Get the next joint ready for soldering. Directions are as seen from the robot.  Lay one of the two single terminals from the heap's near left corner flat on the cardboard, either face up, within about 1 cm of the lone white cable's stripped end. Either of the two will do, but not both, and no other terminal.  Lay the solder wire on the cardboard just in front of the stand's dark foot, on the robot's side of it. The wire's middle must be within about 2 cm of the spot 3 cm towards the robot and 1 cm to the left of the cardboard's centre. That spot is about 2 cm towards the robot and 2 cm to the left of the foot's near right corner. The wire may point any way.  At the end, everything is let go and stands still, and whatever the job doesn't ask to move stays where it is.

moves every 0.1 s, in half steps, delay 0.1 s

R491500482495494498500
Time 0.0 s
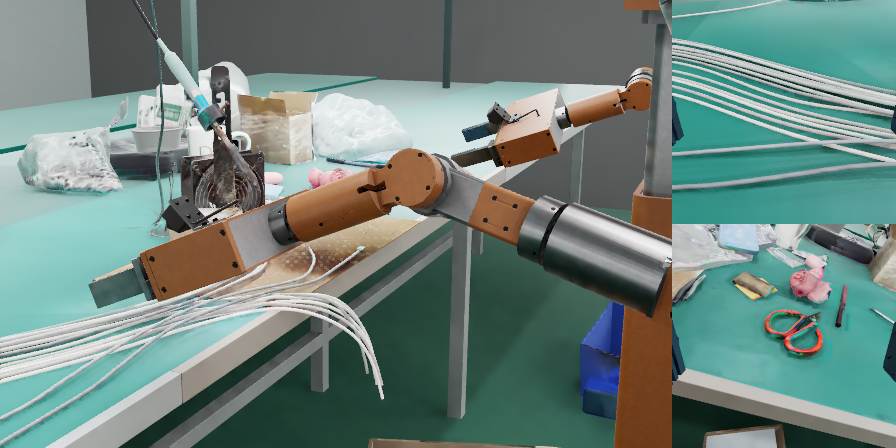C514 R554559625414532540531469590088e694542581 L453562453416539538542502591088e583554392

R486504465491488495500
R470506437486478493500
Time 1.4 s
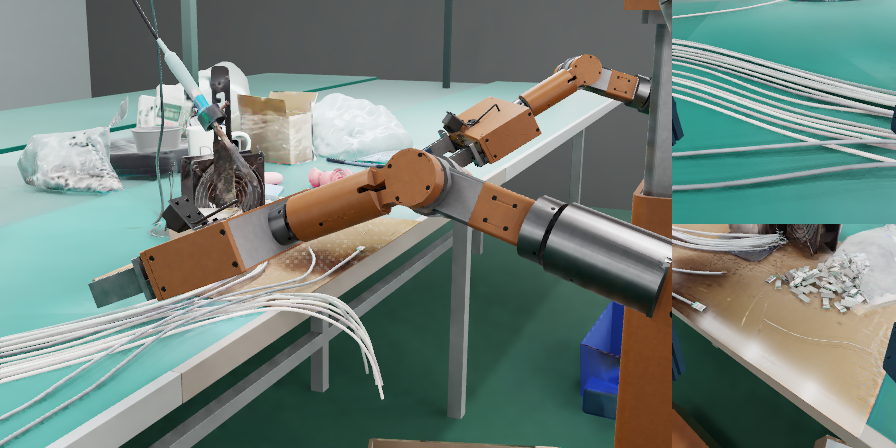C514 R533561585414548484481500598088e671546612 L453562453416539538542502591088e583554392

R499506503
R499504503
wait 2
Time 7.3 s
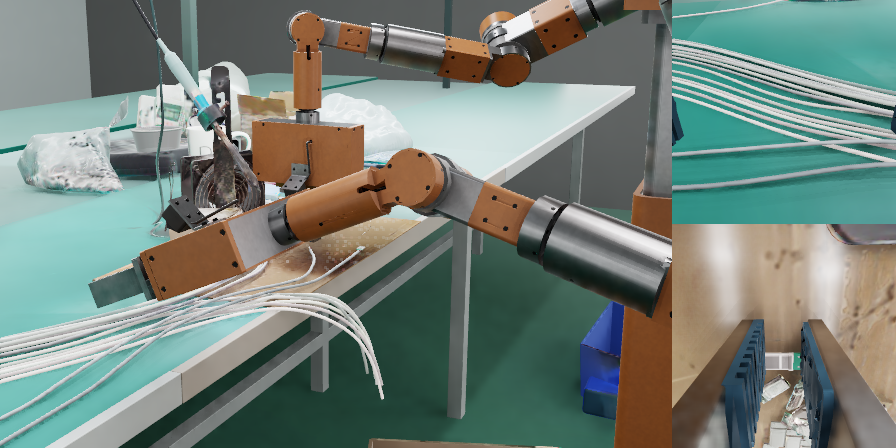C514 R491583571498600499410499544015e566520593 L453562453416539538542502591088e583554392

R501488497496502502505
R501476493495504503500
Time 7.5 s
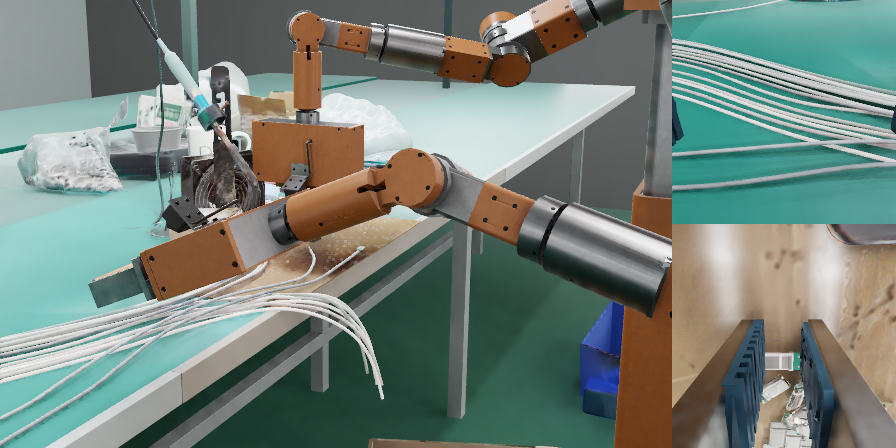C514 R492583571498600499411499545015e566520593 L453562453416539538542502591088e583554392

R506472471481510511500
R508472447467516520500
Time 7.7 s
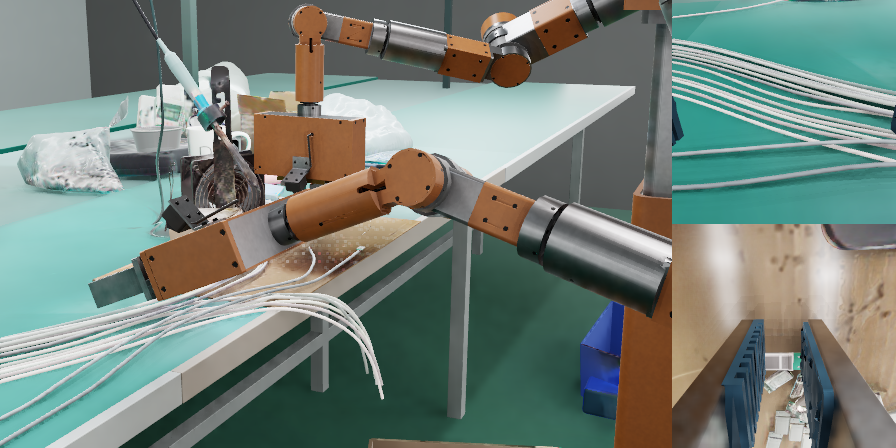C514 R492580569495600495412498547015e568522594 L453562453416539538542502591088e583554392

R511494448467516520500
R510508451472514515500e556558482
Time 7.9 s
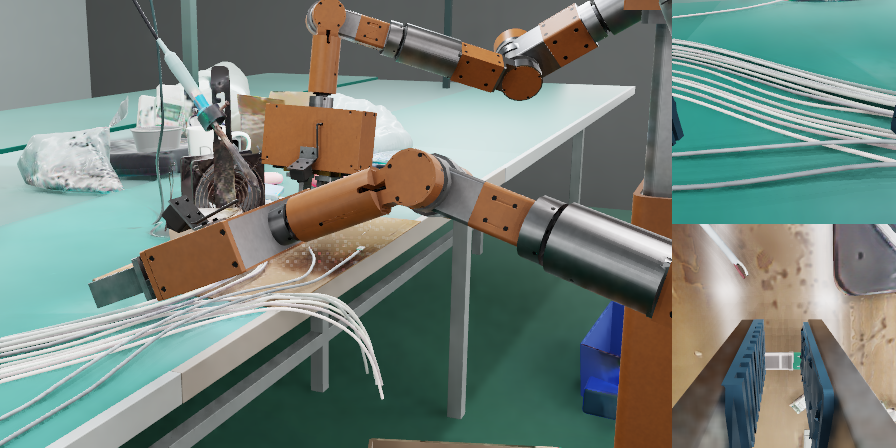C514 R493577563487598483415498552015e573527595 L453562453416539538542502591088e583554392

R508514465484508508500e534536477
R503514479495504503500
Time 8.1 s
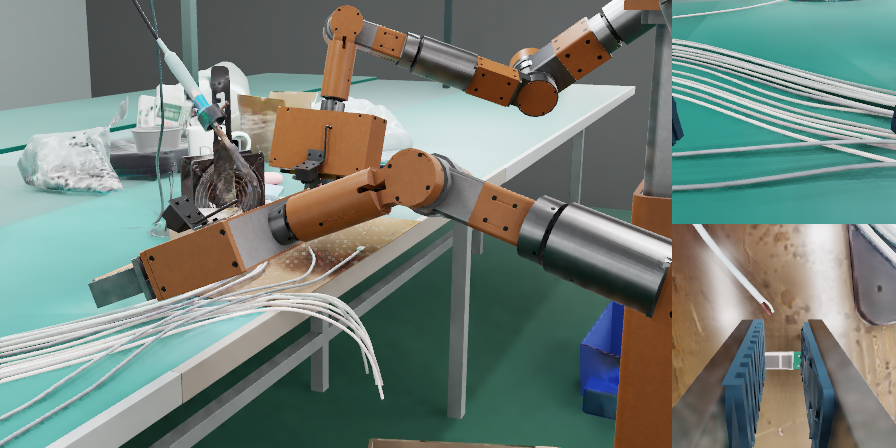C514 R494579559482595475417499556015e578532594 L453562453416539538542502591088e583554392

R500508491
hold
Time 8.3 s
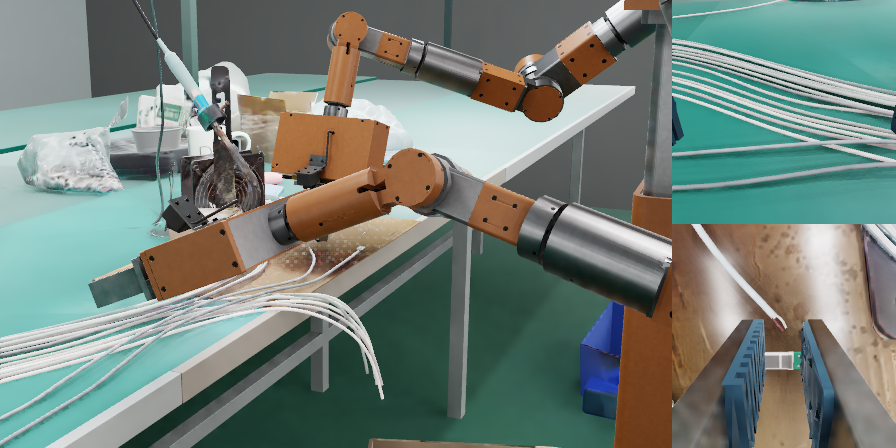C514 R494580557481595474418499557015e579534593 L453562453416539538542502591088e583554392

hold
hold
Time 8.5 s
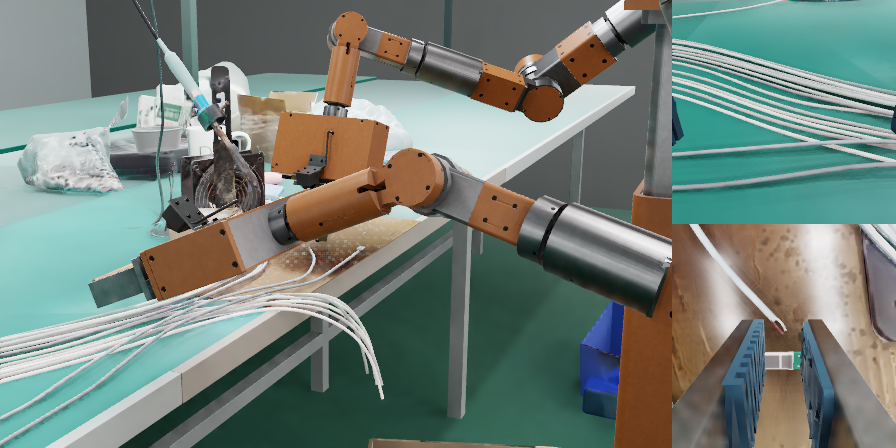C514 R494580557481595474418499557015e579534593 L453562453416539538542502591088e583554392

R498504496
R497506495
R498508496
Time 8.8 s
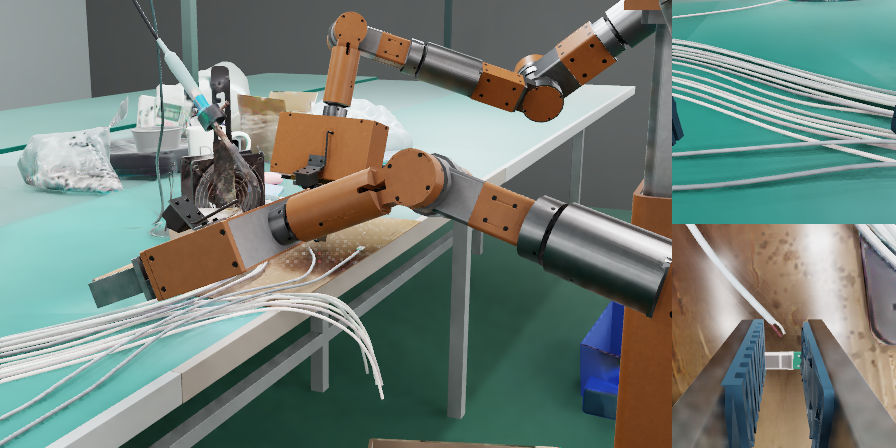C514 R493580557480595474418499557015e579534593 L453562453416539538542502591088e583554392

R496510497499498498500
R499508498
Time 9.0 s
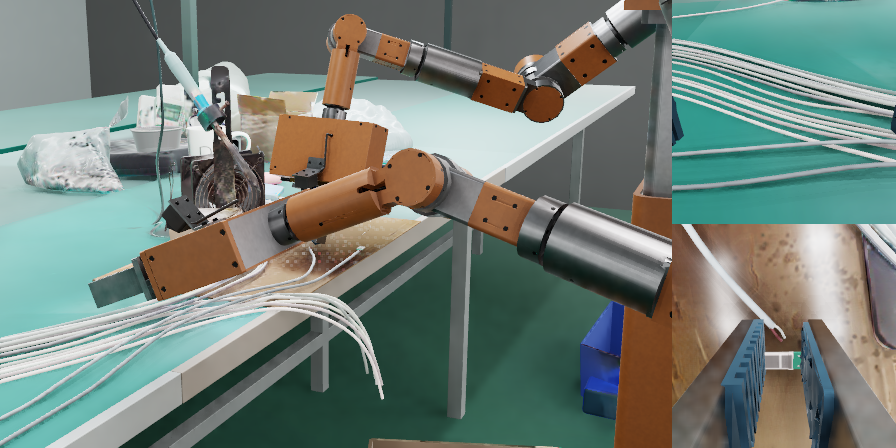C514 R493581556481595474418499557015e579534592 L453562453416539538542502591088e583554392

R500506500
hold
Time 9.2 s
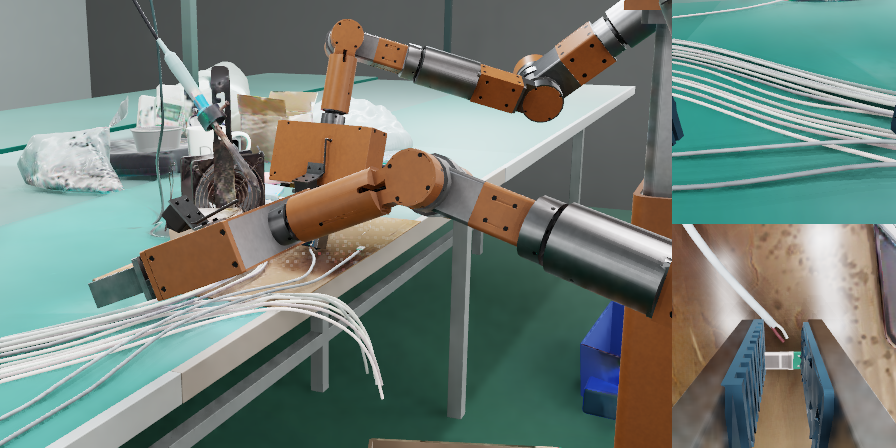C514 R493582557482595474418500557015e579534592 L453562453416539538542502591088e583554392

hold
hold
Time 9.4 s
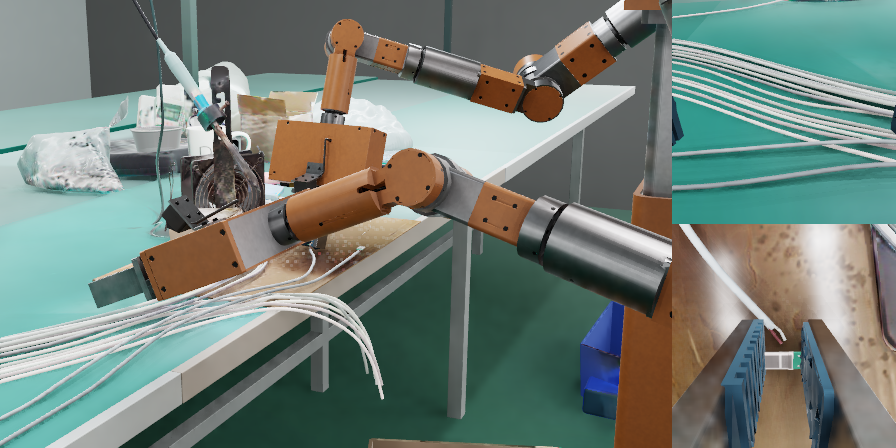C514 R493582557482595474418500557015e579534592 L453562453416539538542502591088e583554392

hold
R500500500500500500514
R500498500500500500509
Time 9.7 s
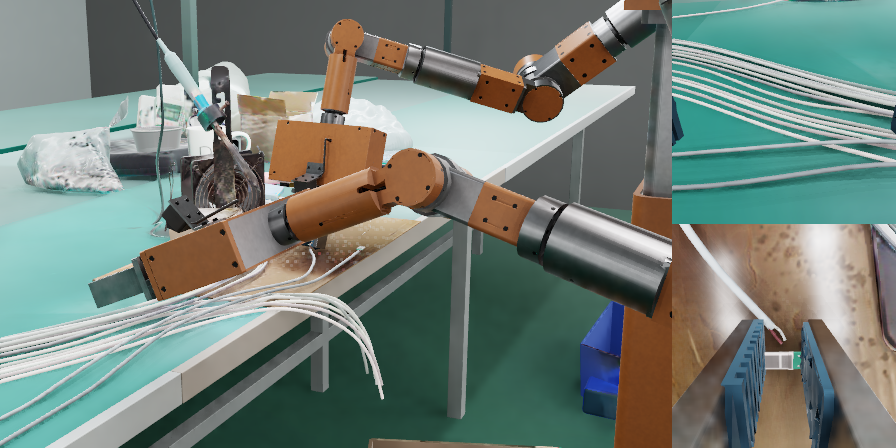C514 R493582557482595474418500557018e579534592 L453562453416539538542502591088e583554392

hold
hold
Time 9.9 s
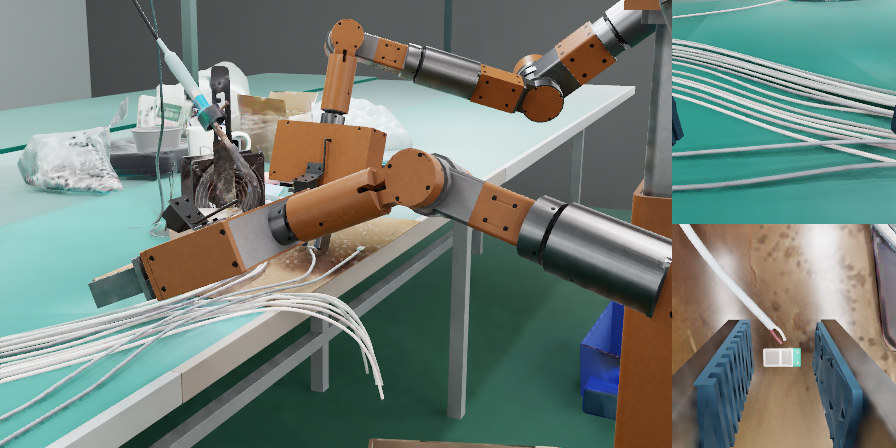C514 R493582557482595474418500557025e579534592 L453562453416539538542502591088e583554392

R506484508
R513470518
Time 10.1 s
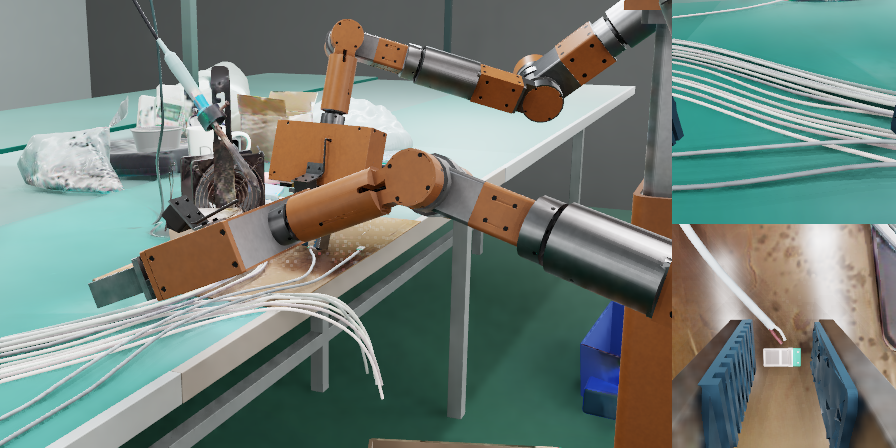C514 R493582557482595474417500556024e579534592 L453562453416539538542502591088e583554392

R528466549508484498500
R543468573516466497500
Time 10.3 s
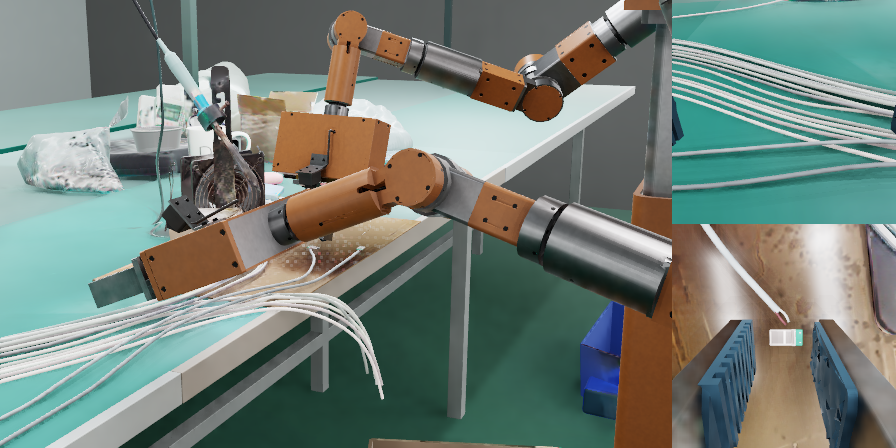C514 R495578559483595474416499554024e579533595 L453562453416539538542502591088e583554392

R548478588522454496500
R550490591524448495500
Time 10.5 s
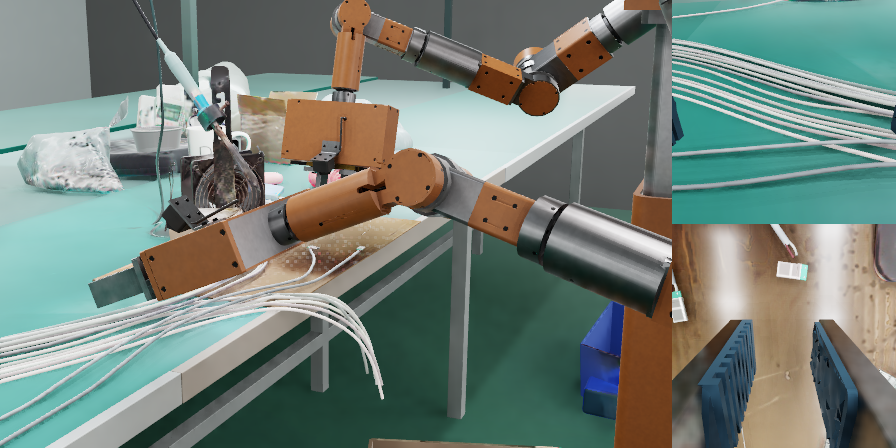C514 R501575567488597479409498541024e579532601 L453562453416539538542502591088e583554392

R549500594526448494500
R551508593526448494500
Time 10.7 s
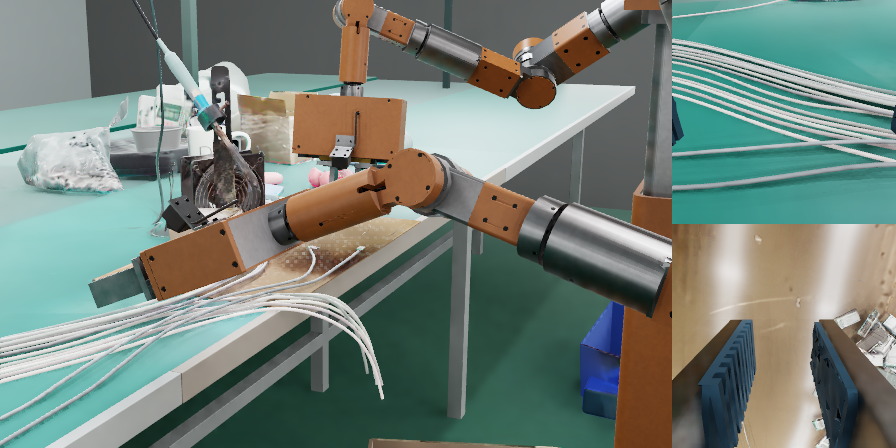C514 R506575577494599486402497521024e580530607 L453562453416539538542502591088e583554392

R545516581521456497500
R538524571516466497500
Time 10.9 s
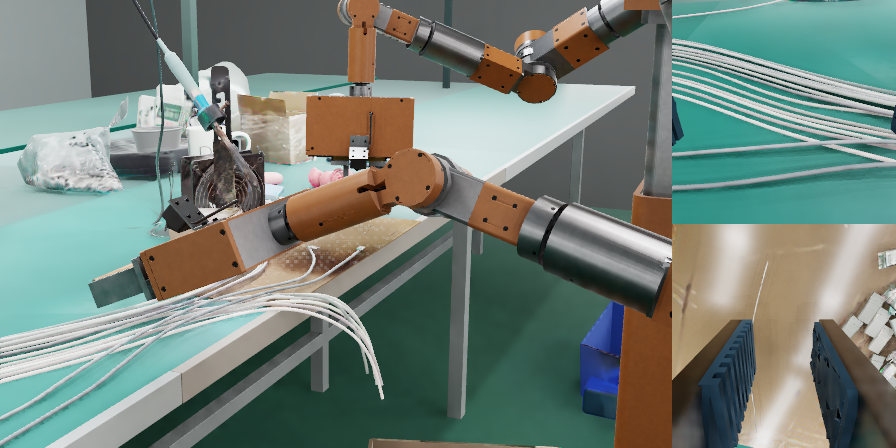C514 R511576586497600494400497502024e582528613 L453562453416539538542502591088e583554392

R526524545510484498500e525512515
R513522523e520516500
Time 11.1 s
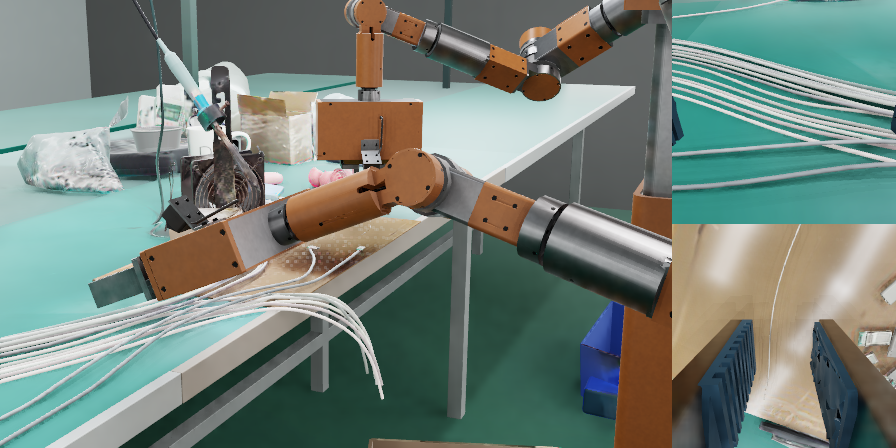C514 R515578593499600499400499492024e585529617 L453562453416539538542502591088e583554392

R505512506
hold
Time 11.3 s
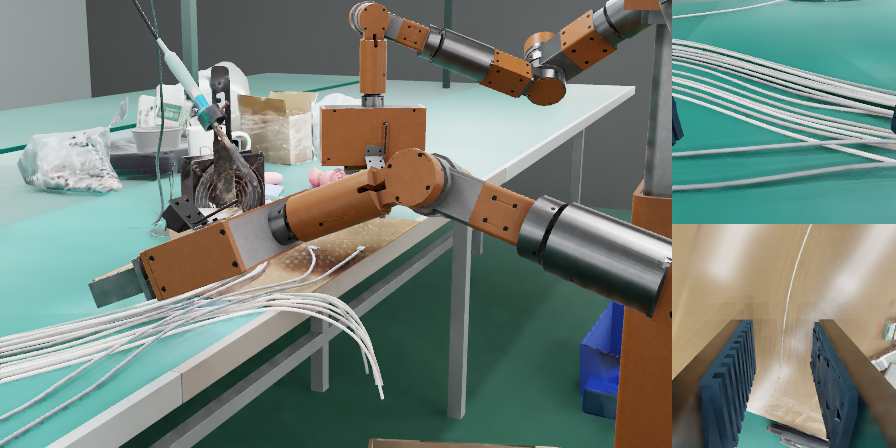C514 R516580594499600500400499491024e586530617 L453562453416539538542502591088e583554392

hold
hold
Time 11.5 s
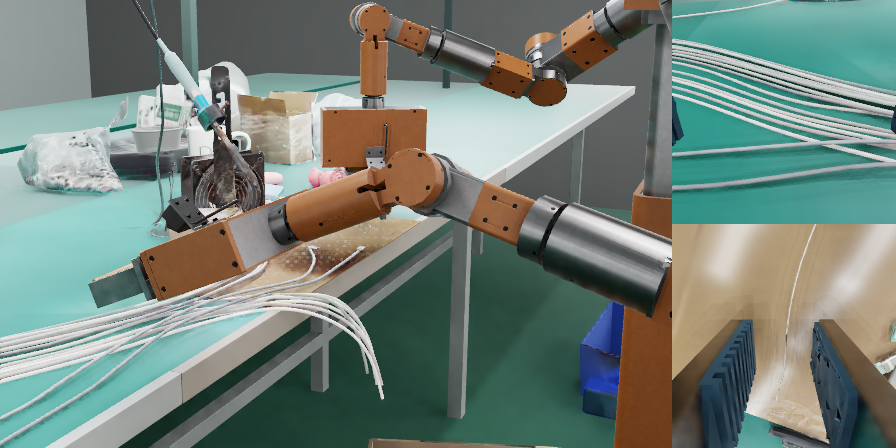C514 R516581594499600500400499491024e587530617 L453562453416539538542502591088e583554392

hold
R499502498498506501500
R499506498498514501500
R499506498499516498500
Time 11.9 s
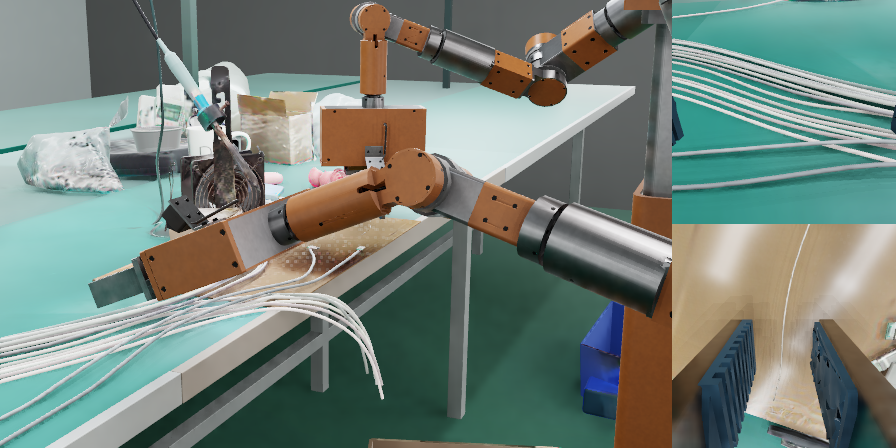C514 R516581594499600499400498494024e587530617 L453562453416539538542502591088e583554392

R499504498499510498500
R499504498
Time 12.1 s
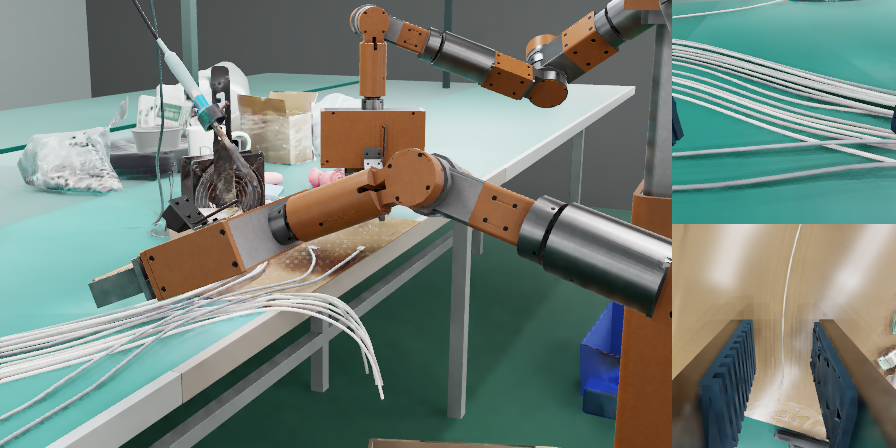C514 R516581594499600499400499499024e587531616 L453562453416539538542502591088e583554392

R502506499
R502506499
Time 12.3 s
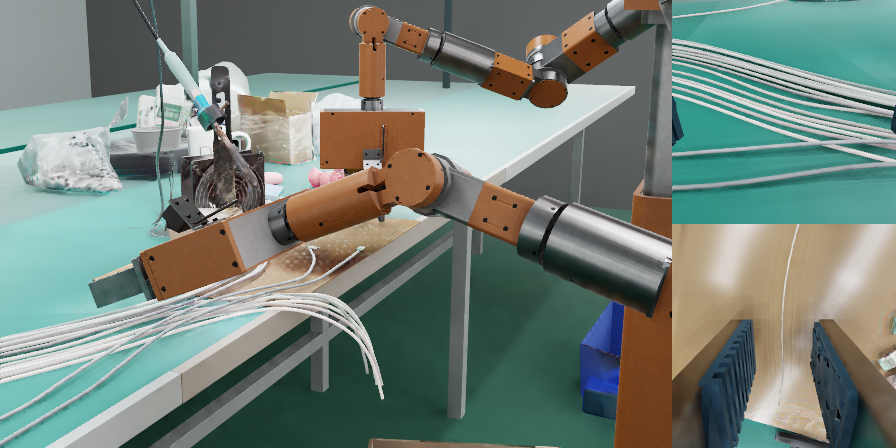C514 R516582594499600499400499500024e587531616 L453562453416539538542502591088e583554392

R500506500
R500506500
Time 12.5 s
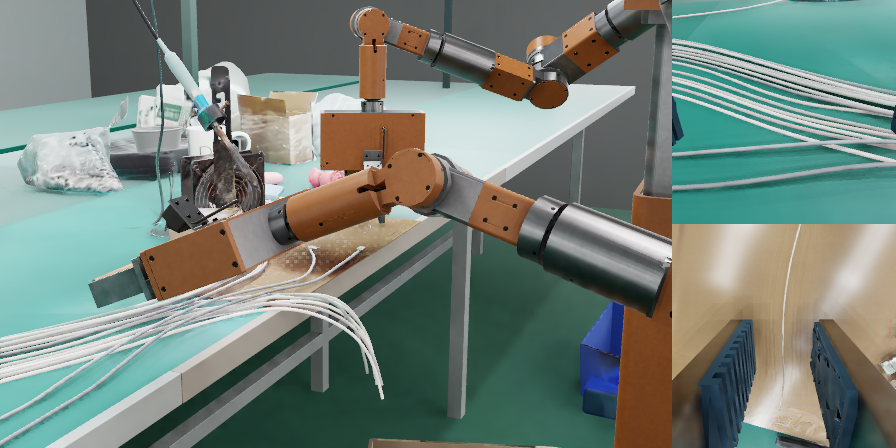C514 R516582594499600499400499500024e587531616 L453562453416539538542502591088e583554392

R500504500
R500504500
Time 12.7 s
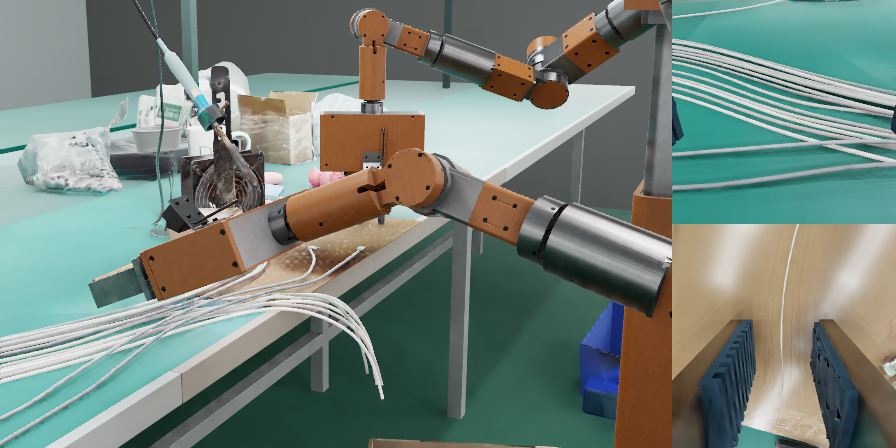C514 R516583594499600498400499500024e587531616 L453562453416539538542502591088e583554392

R500506500
R500506500
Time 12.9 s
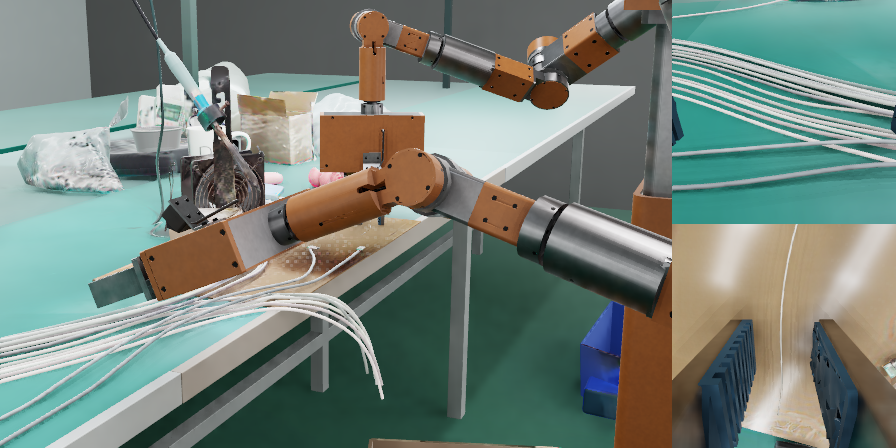C514 R516583594499600498400499501024e587531616 L453562453416539538542502591088e583554392

R500500500
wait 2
R500498500
R502496499
hold
R500498500500500500495
R500498500500500500495
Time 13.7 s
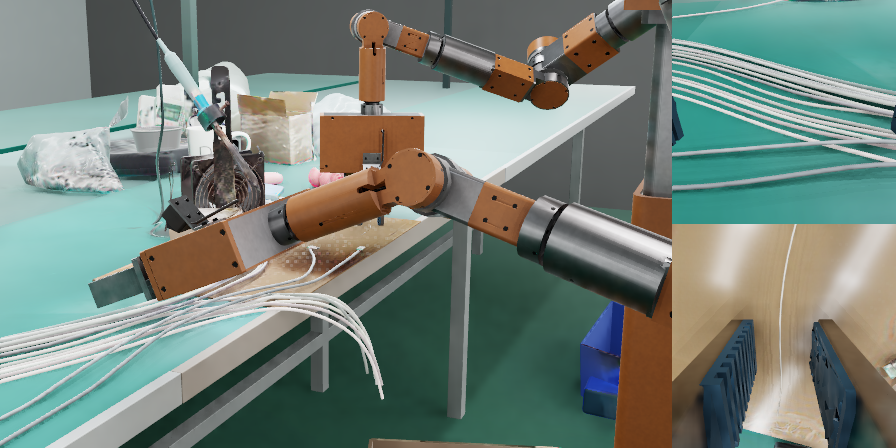C514 R515583594499600498400499501022e587531616 L453562453416539538542502591088e583554392

R500500500500500500490
R500500500500500500490
